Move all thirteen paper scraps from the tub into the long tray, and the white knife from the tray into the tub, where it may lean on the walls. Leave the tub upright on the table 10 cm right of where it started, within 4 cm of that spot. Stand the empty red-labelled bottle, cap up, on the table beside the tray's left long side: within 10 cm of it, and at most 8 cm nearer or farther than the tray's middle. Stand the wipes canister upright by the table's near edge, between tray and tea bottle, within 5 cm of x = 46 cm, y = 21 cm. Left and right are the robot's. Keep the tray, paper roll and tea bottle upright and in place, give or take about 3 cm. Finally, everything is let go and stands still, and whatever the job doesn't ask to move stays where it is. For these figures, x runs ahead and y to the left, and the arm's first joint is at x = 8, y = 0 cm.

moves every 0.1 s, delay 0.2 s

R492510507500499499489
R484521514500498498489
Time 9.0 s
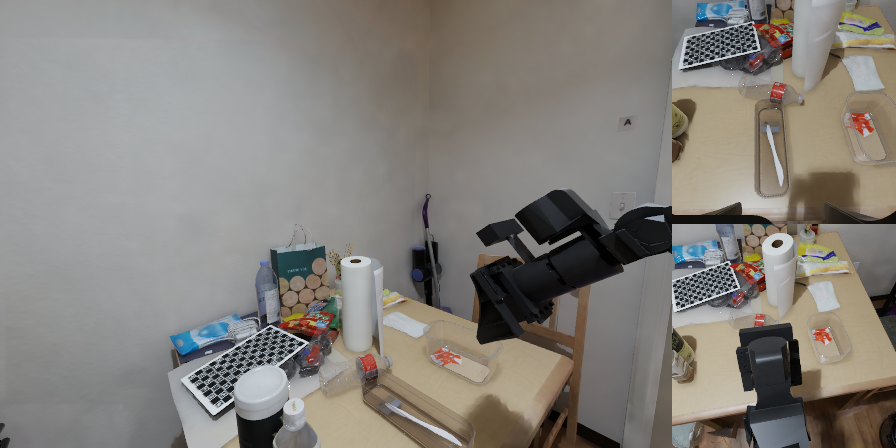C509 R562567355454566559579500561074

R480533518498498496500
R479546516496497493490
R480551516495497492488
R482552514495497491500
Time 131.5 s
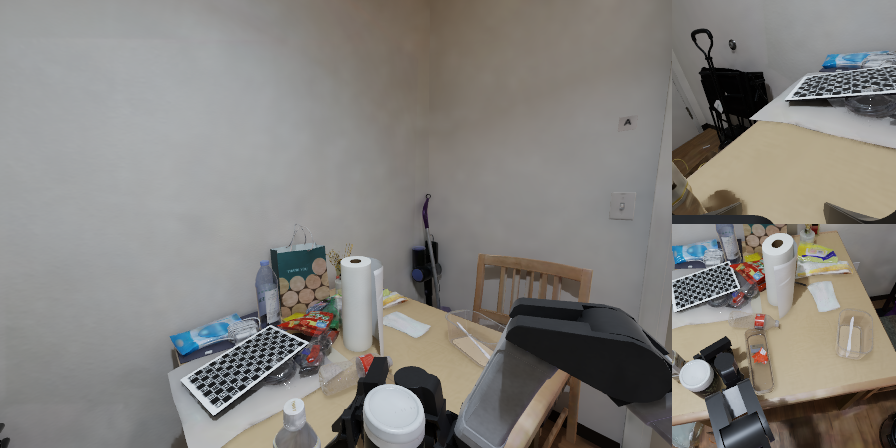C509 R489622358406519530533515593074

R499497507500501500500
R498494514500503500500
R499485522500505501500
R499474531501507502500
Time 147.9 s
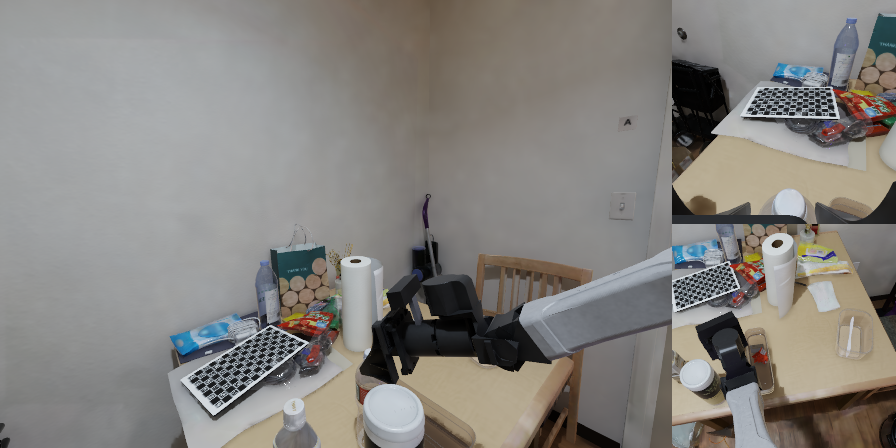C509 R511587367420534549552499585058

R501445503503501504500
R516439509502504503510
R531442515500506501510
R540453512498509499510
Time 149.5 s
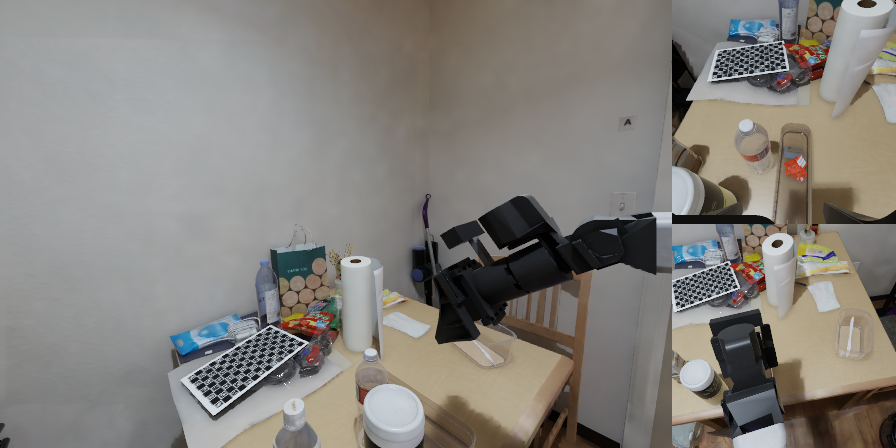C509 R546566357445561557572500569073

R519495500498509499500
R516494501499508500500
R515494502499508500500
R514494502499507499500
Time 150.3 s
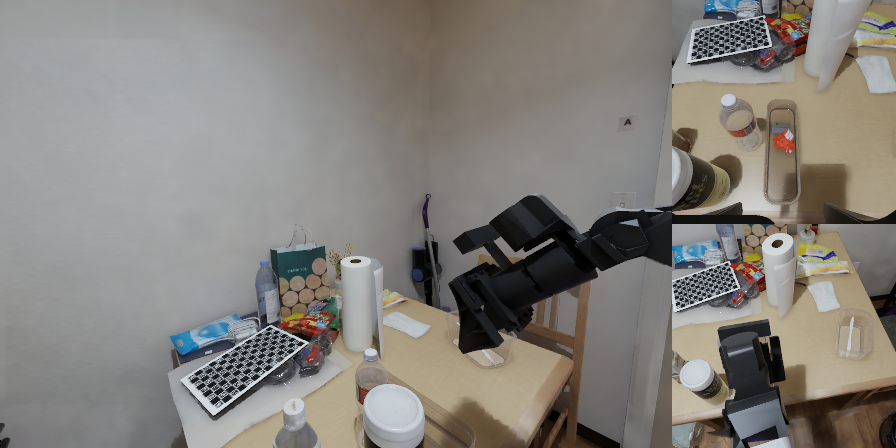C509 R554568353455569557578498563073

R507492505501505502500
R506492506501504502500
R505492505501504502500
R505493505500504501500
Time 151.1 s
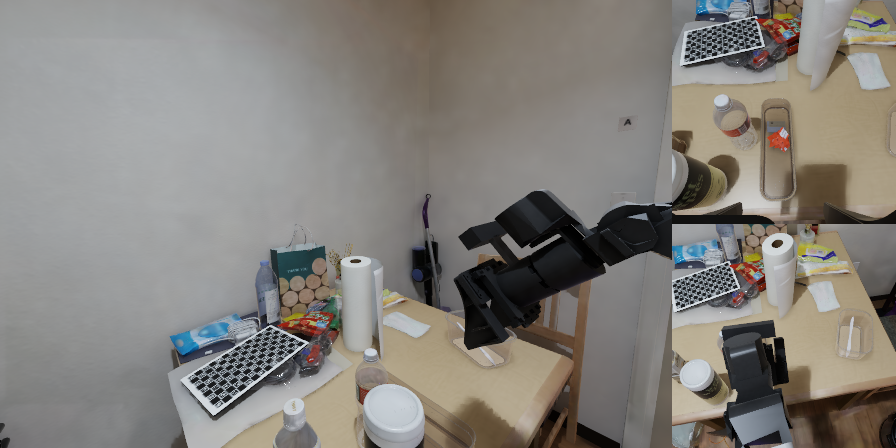C509 R556566353457568559580499560073

hold
hold
hold
hold
hold
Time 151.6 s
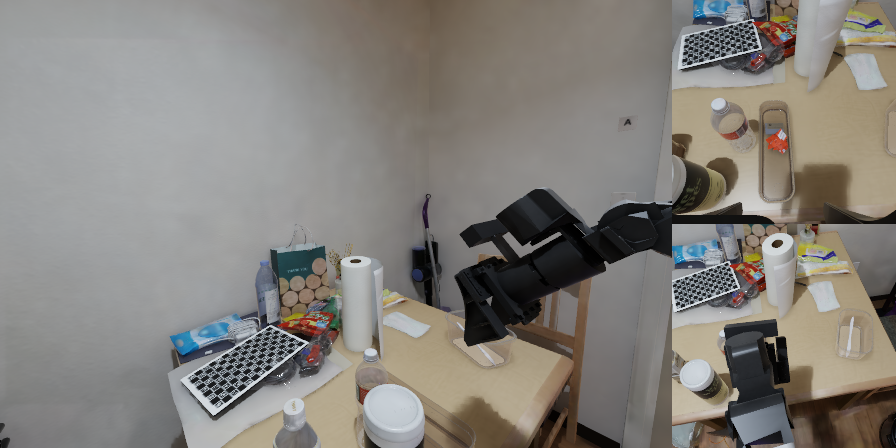C509 R556566354457568560581499559073

hold
hold
hold
hold
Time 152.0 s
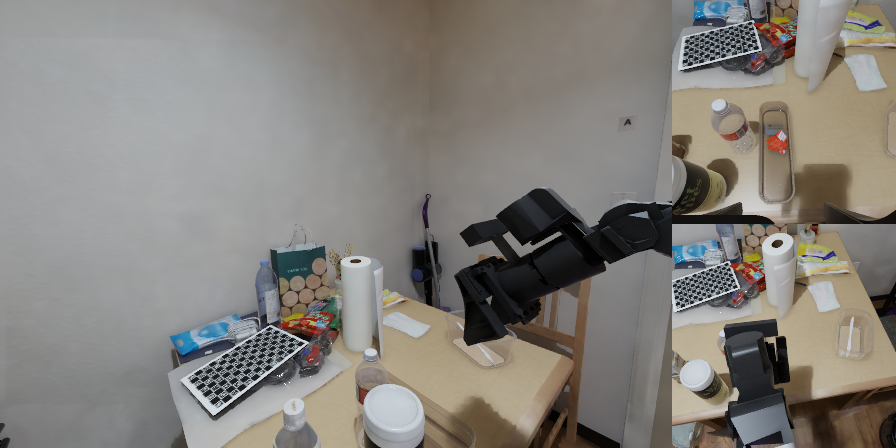C509 R556566354457568560581499559073

hold
hold
hold
hold
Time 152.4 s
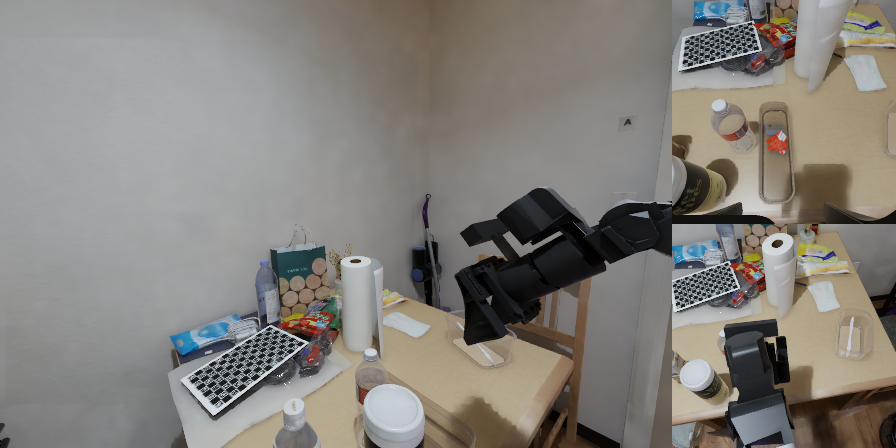C509 R556566354457567560581499559073

done
